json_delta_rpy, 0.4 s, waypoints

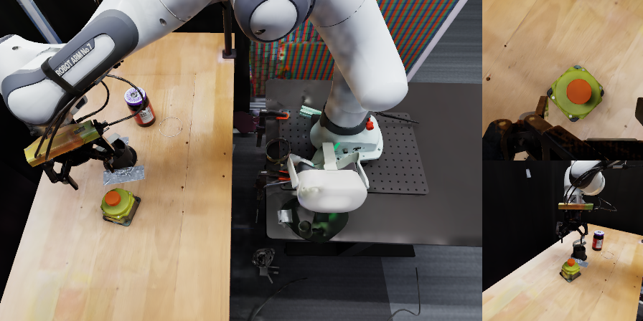R 627 259 181, -25 35 -90, 82 58 0, 84. Camera 248 536 884, 3 -45 -89, -100 -8 0

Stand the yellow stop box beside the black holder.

{"done": true}
